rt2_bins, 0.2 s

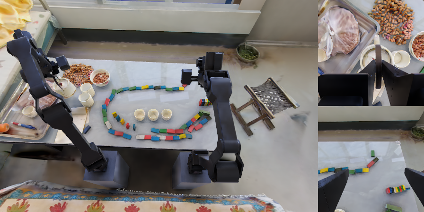R 349 -227 272, 76 0 -65, 0 -100 0, 86. L 362 463 223, 29 17 -94, 51 -86 0, 7. Camera -149 -39 845, 50 -1 -87, 2 -100 2

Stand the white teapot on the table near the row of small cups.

0 128 128 128 128 128 128 0 127 130 137 129 126 128 255
